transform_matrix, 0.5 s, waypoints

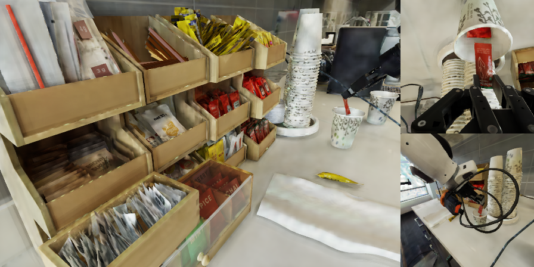R 495 -329 169, 67 -14 -73, 22 98 1, 25. Camera 410 501 375, 56 -71 -42, -79 -61 -2
matrix: -0.707 0.218 0.673 0.495 0.168 0.976 -0.139 -0.329 -0.687 0.015 -0.727 0.169; gripper: 0.025

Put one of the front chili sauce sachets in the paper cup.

matrix: -0.707 0.204 0.677 0.491 0.147 0.979 -0.142 -0.330 -0.692 -0.001 -0.722 0.129
